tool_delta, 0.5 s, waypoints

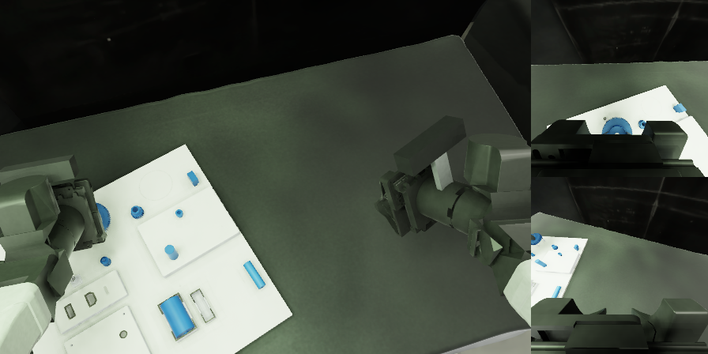R 195 620 258, -47 64 61, 80 0 60, 48. L -296 680 243, -15 68 71, 98 0 20, 30. Camera 754, 0 90 43, 100 0 0

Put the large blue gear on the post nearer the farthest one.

R500500500500500500499 L492474491504508496470
